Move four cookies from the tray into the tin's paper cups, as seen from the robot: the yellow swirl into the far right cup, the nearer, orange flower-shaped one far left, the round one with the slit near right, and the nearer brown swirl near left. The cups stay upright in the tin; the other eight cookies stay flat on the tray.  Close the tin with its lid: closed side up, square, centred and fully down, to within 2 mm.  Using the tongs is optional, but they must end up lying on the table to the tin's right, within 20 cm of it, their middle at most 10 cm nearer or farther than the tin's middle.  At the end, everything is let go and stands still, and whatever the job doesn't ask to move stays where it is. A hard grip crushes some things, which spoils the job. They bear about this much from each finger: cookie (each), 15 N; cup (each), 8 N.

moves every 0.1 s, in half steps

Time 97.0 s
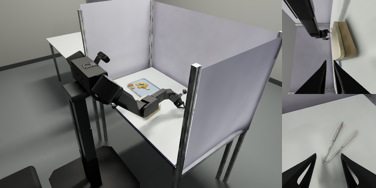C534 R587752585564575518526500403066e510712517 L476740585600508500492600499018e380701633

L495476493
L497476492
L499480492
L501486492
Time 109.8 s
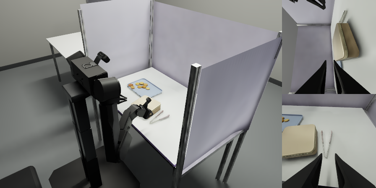C534 R521735538560560553566501425033e475727442 L475737584600508500492600498018e379699634

done
